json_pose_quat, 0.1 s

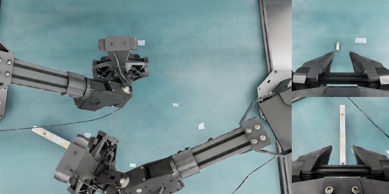R -146 148 100, 31 64 -70, 89 -45 -2, 45. L 138 44 51, 76 4 -65, 6 -100 1, 34. Camera -147 12 769, 21 -5 -98, -1 -100 5
{"right": {"position": [-0.146, 0.148, 0.100], "rotation": [0.208, -0.788, -0.481, -0.324], "gripper": 0.045}, "left": {"position": [0.138, 0.044, 0.051], "rotation": [0.007, -0.908, -0.029, -0.417], "gripper": 0.034}}

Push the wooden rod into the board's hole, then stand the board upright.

{"right": {"position": [-0.139, 0.161, 0.074], "rotation": [0.199, -0.789, -0.484, -0.323], "gripper": 0.039}, "left": {"position": [0.152, 0.054, 0.033], "rotation": [0.008, -0.909, -0.019, -0.415], "gripper": 0.028}}
